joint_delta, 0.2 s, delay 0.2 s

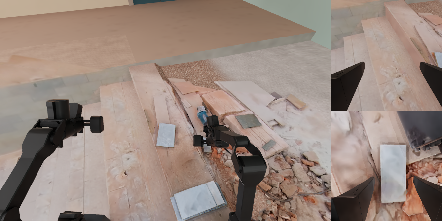R joints 6 119 74 -25 2 7, 444 -266 -11, 35 0 -94, -2 -100 -1, 59. L joints 0 69 74 -43 -1 -1, 353 303 293, 79 1 -62, 1 -100 0, 86. Camera -84 -51 828, 69 3 -73, 4 -100 -1

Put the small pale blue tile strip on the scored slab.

R498514502512497497501
